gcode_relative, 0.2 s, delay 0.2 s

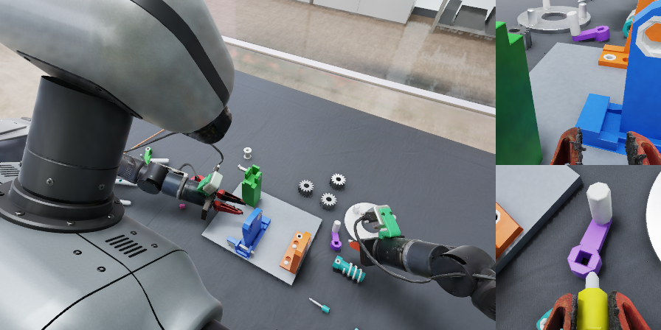R 384 -267 79, 31 58 -76, 67 -70 -26, 13. L 348 28 58, 26 -95 -19, -96 -27 -1, 20. Camera 4 -197 696, 57 33 -76, 50 -87 0

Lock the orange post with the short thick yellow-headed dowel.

T1 G91 G1 X-4.0 Y34.0 Z3.7 A-9.2 B10.3 C-9.3 S0.0
T2 G91 G1 X0.0 Y0.0 Z0.0 A0.0 B0.0 C0.0 S18.5
